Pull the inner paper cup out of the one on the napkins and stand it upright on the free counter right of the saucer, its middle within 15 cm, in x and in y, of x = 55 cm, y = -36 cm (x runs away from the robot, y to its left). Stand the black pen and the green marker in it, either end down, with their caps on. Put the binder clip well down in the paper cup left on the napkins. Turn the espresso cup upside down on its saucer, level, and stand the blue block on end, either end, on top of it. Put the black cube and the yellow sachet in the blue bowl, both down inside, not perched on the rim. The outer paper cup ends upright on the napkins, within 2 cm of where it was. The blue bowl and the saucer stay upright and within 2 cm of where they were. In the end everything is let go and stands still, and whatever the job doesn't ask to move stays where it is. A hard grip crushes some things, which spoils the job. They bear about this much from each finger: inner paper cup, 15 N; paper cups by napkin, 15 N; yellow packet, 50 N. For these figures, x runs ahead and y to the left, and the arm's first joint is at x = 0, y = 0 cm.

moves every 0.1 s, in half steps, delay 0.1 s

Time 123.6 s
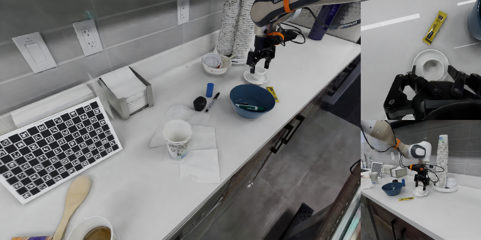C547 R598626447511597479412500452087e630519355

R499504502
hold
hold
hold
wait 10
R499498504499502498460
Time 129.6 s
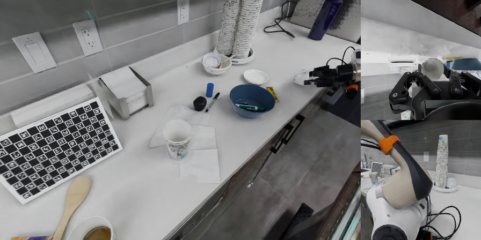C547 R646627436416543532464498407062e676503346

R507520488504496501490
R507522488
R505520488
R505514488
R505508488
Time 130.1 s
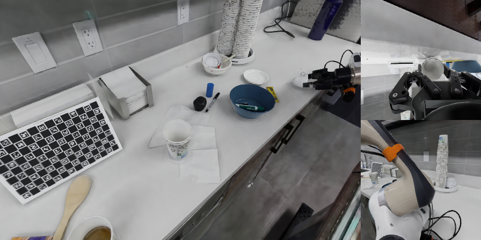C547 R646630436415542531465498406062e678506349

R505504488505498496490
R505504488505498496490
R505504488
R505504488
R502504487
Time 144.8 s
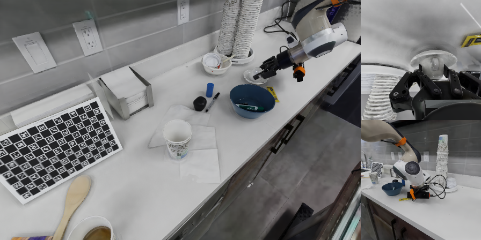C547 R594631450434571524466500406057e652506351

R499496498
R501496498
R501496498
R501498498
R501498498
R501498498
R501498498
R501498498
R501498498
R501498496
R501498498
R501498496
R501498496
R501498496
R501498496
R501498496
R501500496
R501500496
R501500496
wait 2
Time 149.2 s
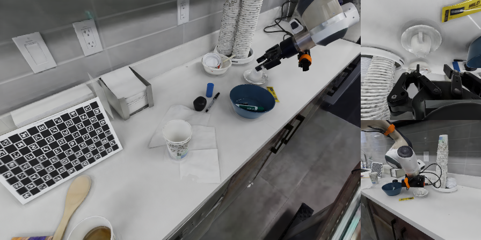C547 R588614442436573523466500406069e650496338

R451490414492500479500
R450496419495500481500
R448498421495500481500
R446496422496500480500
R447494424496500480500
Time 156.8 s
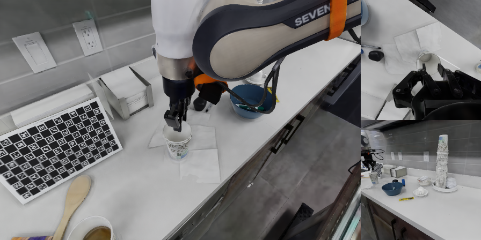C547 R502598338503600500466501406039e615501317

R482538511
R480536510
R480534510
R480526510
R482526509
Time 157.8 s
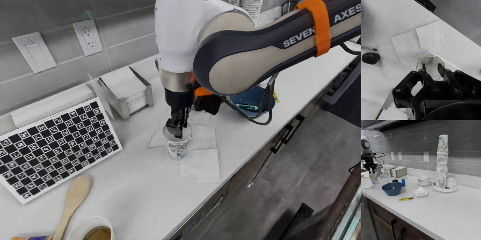C547 R503605338502600499466500406040e614502318

R480512510
R480512510
R480512510
R483512507
R487510504
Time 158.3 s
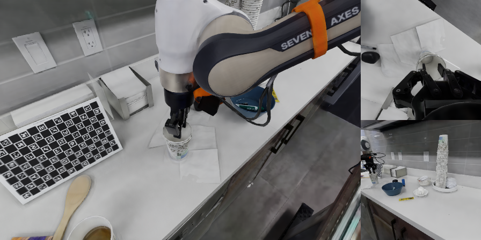C547 R502606339501600499466500406040e614503318

R490504501
R492498500
R494494500
R496494499
hold
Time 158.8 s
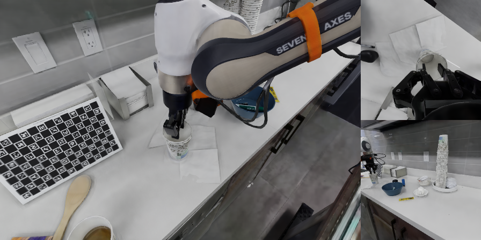C547 R500607339500600500466500406040e613503318

hold
hold
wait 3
R502500499499500498510
R502502499499500498510
R502502499499500498508
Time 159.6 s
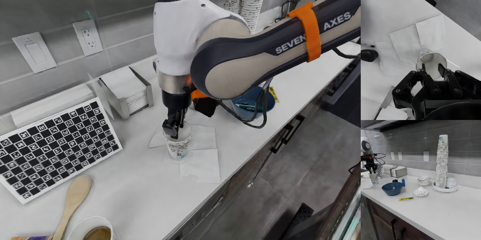C547 R500607339500600500466500406046e613504318

hold
hold
hold
hold
hold
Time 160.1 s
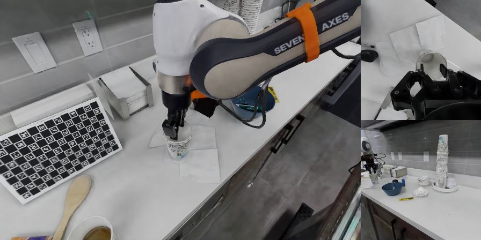C547 R500607339500600499466500406050e612504319

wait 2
R500524500
R500534500
R500540500
R496538501
R494528502
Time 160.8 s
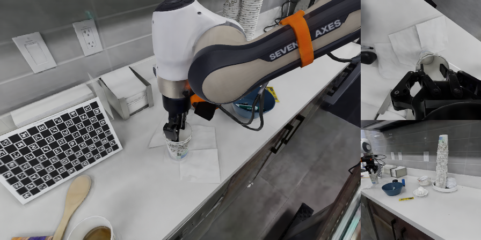C547 R501611339503600499466500406050e611505319

R492520500502502506500
R492518500502502506500
R494518500
R494518500
R494518500
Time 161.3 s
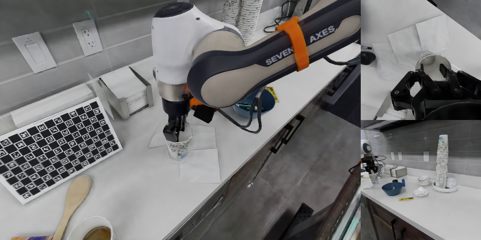C547 R501613339503600499467500406049e611505319

R496520501
R496520501
R498508499
R499494498
R501462498
R505430495
R507388494
R512360490
R513350486
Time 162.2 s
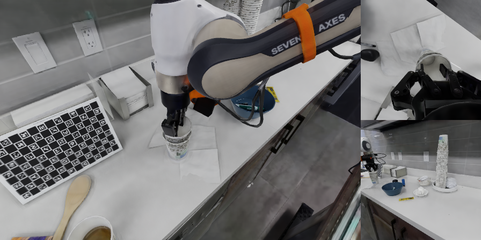C547 R500605340501600501466501406049e612504318

R512354484
R510386483
R506418486
R504458486494498502500
R502486487494498500500
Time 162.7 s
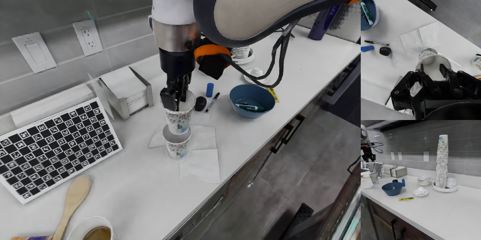C547 R501582340501600503465503406049e617499315

R504502484492496500500
R502508485492496502500
R500500500500500500500
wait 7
R521490515
R542478530500498500500
R565472544
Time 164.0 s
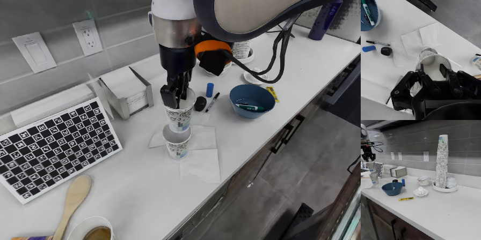C547 R502581342502600503464504407049e619498314

R585468551
R597472549498494501500
R604480543496492501500
R607490540494492502500
R607496538494492502500
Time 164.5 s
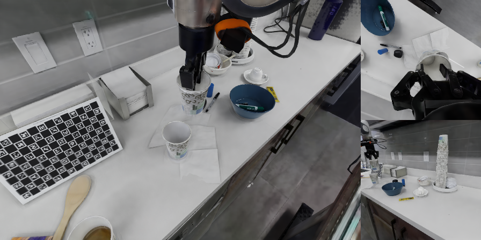C547 R513576353503600505466506406049e625494314

R582500524495494504500
R578504526495494505500
R577506528496494507500
R583506537496494507500
R568506528496494509500
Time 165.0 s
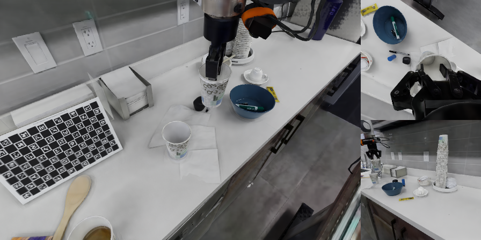C547 R527575361505600503468505406049e633490312

R571506530496494509500
R571506532498494509500
R579506538498494509500
R564506528498494509500
R566506529499494511500
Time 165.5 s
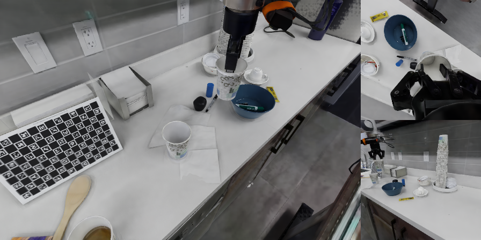C547 R540575370505600503469504405049e640488309

R569506532499494511500
R577506538499494511500
R565506529498494509500
R565506529498494509500
R567506531499494511500
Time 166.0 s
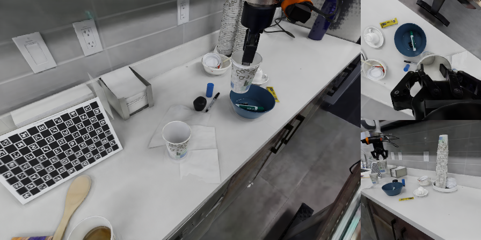C547 R552575378505600502471504404049e645486307

R573506537499494511500
R560506529499496511500
R563506530499496511500
R563506532499494511500
R572506540501494510500
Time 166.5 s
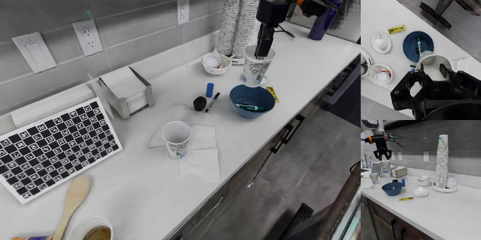C547 R564574386505600502472503404049e649485306

R556506530501494510500
R559506531501494510500
R561506532501494510500
R570506540501494510500
R555506532501494510500
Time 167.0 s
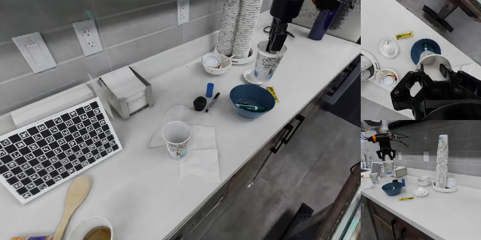C547 R576574394505600501474502403049e652485305

R557506534501494510500
R560506535501494510500
R568506541503494510500
R554506530503494510500
R557506534503494510500
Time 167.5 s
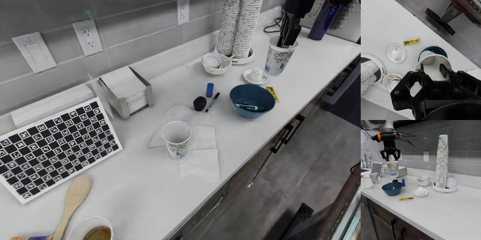C547 R589574403505600500476501403049e654485306

R558506535503494510500
R568506543503494510500
R554506535503494510500
R555506538502494508500
R556506542504494507500
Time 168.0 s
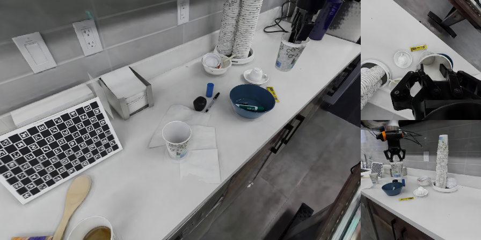C547 R601575410504600499477500403049e656485307

R562506551504492507500
R550506544504494507500
R552504550504494507500
R553504556504494507500
R562504563504492507500
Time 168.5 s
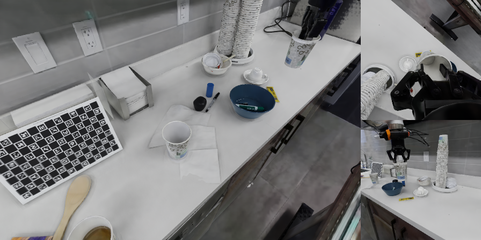C547 R613575416503600499479500402049e657485308

R547506555504494505500
R550506559504494505500
R551506560502494506500
R560506566502492506500
R549506555502494506500
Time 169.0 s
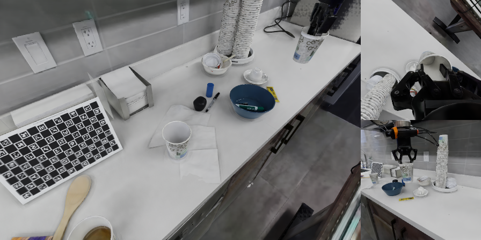C547 R625574425503600500481500402049e657486312

R551508554502494508500
R551510554500494508500
R559512560500494508500
R562528563500494508500
R562544563500494508500
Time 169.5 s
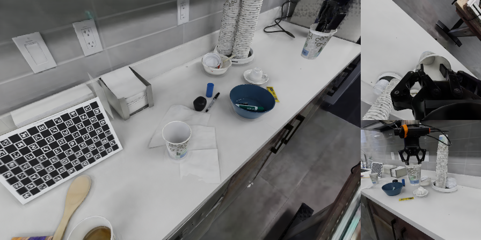C547 R638575434503600500483500401049e657487317

R554552559502494506500
R543568556504494507500
R533580551504496507500
R528590546504496507500
R517568537504496507500
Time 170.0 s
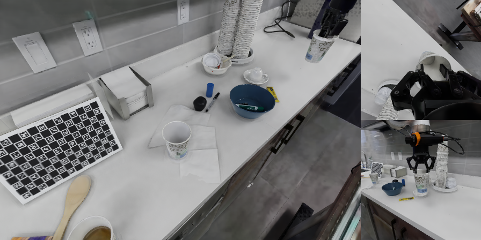C547 R649587442504600498485498401049e655490326

R516572533504496507500
R515576531507496509500
R517582531507498509500
R515586525507498509500
R514582519504498507500
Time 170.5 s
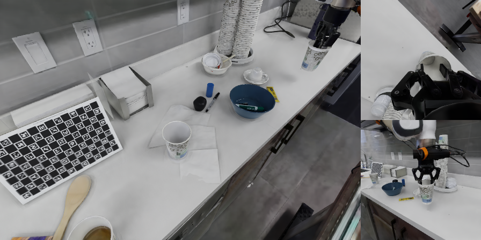C547 R652598446504600498486498401049e654493333

R508570514506498507500
R503550512507498509500
R500540508507498509500
R499534504507498509500
R499532502507500509500
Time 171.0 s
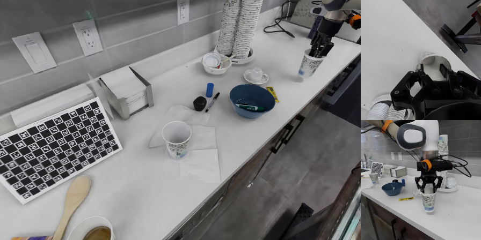C547 R654609448504600497486498401049e652496338

R499532502507500509500
R499526502507500509500
R499526502507500509500
R499526502507498509500
R496528501507498509500
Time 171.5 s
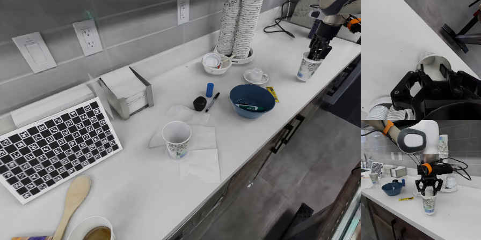C547 R654612448504600497486498401049e652497340

R496524501507498509500
R496520501507500509500
R496514501507500509500
R496510501507500509500
R496510501507500509500
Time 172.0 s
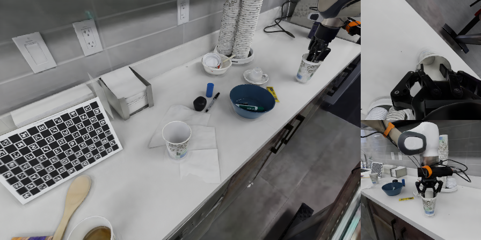C547 R654614448504600497486498401049e652498340

R496510501507500509500
R498508499504500507500
R499504496
R497498497
R497496497
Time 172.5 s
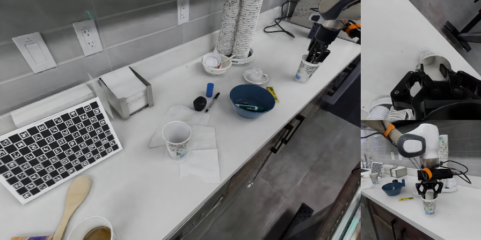C547 R654616449501600500486500401049e652498341

R497496497
R497496497
R499496496
hold
hold
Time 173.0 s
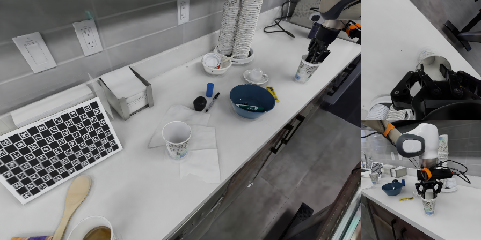C547 R654615448500600500487500401049e653498340

hold
hold
hold
R502500499499500498488
R500500500499500498488
R502500501499500498489
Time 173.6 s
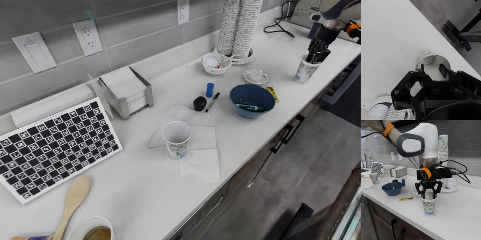C547 R654615448500600500486500401038e653497340

R502500501
R502500501
R500500500
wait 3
R500478500
R502458499
R494432493500500500500
R485414484
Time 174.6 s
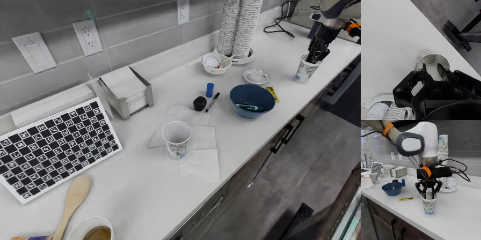C547 R653613448500600501487501401037e653497338

R463418467499502502500
R446432451497502505500
R448454450
R443476437497502505500
R439490432
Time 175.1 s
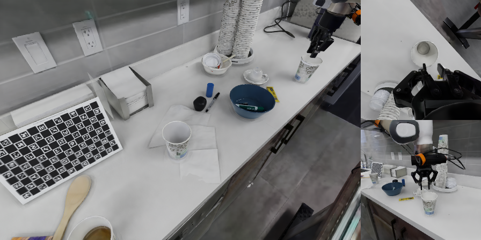C547 R645600443497600502488501401037e654492330

R433494426497504505500
R427496425499502504500
R425496428502502506500
R426496430504502505500
R426496432504504507500
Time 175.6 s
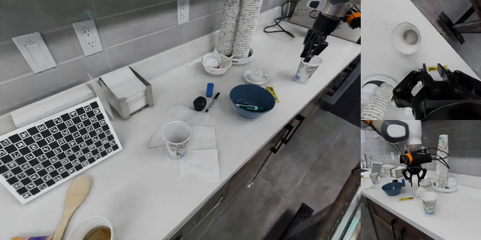C547 R631600431494600499488498401037e655489322

R427496433504504507500
R425496434504504507500
R423496435505504509500
R421496435505504509500
R421496435505504511500
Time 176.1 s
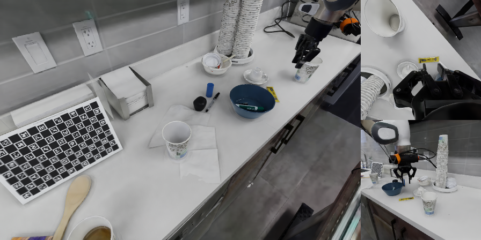C547 R619600420492600500489499401037e655486315

R421496435503504512500
R419496436503506512500
R419496436503506512500
R419500436503506512500
R419506436503506512500
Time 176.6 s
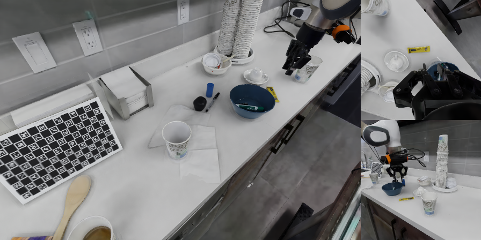C547 R604600409488599501489499401037e656485309

R422510439503506512500
R428520444503506512500
R436526452501506510500
R447528461501506510500
R456524469500506508500
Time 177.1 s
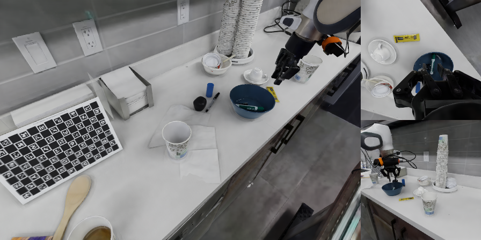C547 R590604397484599502489500401037e656485305

R470516482502504508500
R473516487502504506500
R474518491502506506500
R475518493500506506500
R475518493500506506500
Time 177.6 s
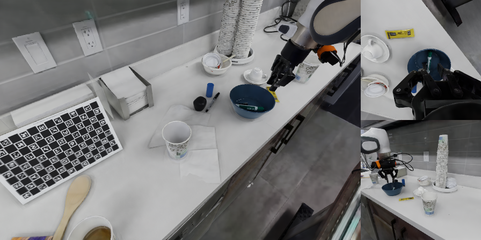C547 R587607393482598502489500401037e655485305

R476518494499504504500
R476518496499504504500
R476520496501504504500
R479516498501506504500
R482514501499506504500
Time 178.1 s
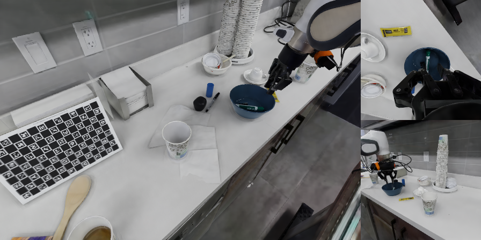C547 R585610391482598502489500401037e654485306

R484508502499506504500
R487506506499506504500
R487504506501504504500
R487504506501504504500
R489504505
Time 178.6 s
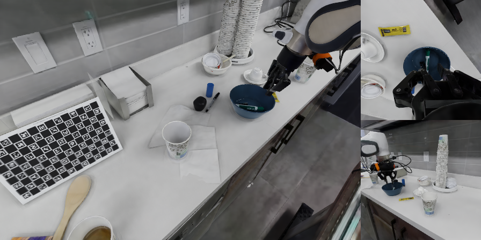C547 R584610391481598503488500401037e654485306

R492504502
R497502503
hold
hold
hold
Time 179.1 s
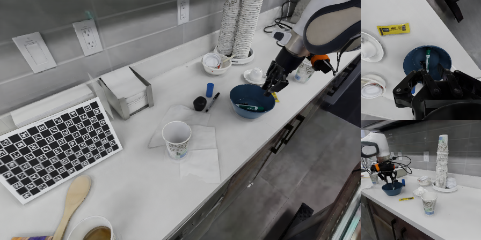C547 R583611392480598503487500401037e653485307

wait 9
R498518499498500501492
R494536500498500501492
R489558499500498500494
R484576501
R487564499
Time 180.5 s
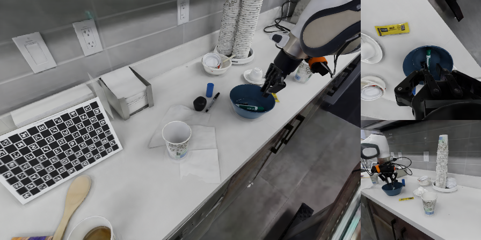C547 R582614392480598503485500401029e651486309

R487564499
R487556499
R487548499
R487544499
R487538499
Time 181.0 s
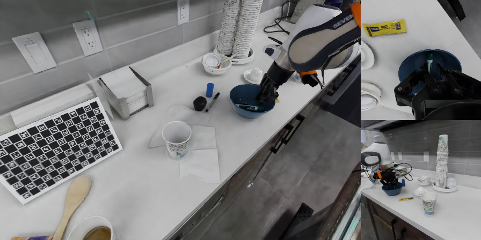C547 R580625392480598503485500401029e646488316

R488532501
R488528501
R490520503
R490520503
R490520503
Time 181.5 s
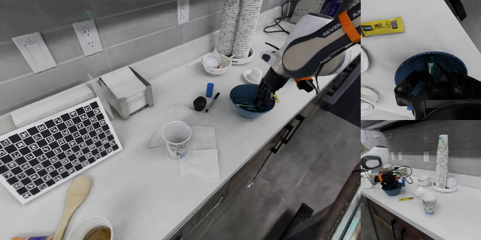C547 R580630392480598502485499401029e643489319

R490522501
R490520501
R492514500
R492510502
R494506502
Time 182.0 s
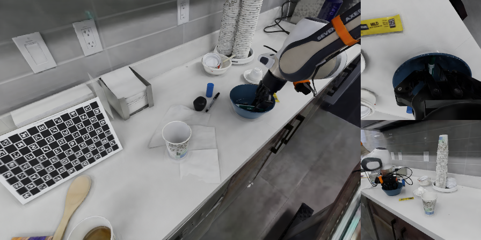C547 R579632392480598502485499401029e641490321

R494504502
R494504500
R496504499
hold
hold
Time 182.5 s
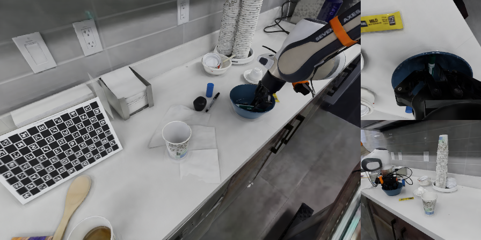C547 R578633392480598503487500401029e640491321

hold
R503500503
hold
hold
hold
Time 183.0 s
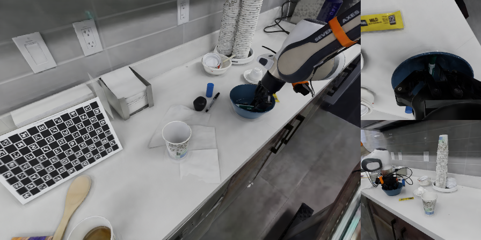C547 R578633392480598503488500401029e640491321

hold
hold
R499500498498500501470
R499500498498500501470
R499500498498500501472
R499500498500500500482
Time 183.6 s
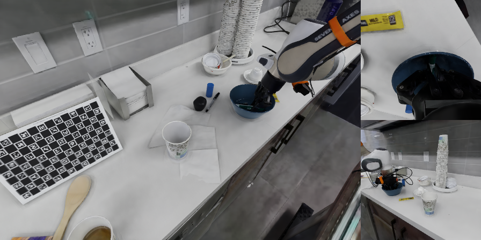C547 R578633392479598503487500401016e640491321

R501500498500500500484
R501498498500500500484
R501498498500500500484
R501498498
R501500498
R501498498
R501500498
R500496494
R499494488
R499480482
R497466476
R501436473
R504410472
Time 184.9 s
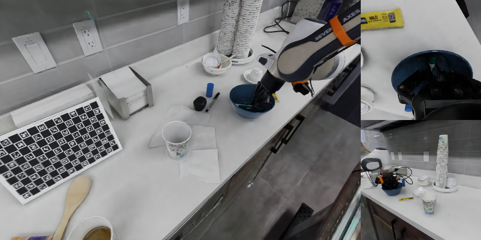C547 R577632392479598503488501401016e641490320

R524394481498502492490
R541386492496504487490
R568402512496506478490
R583420530496508472490
R584442539496510472490
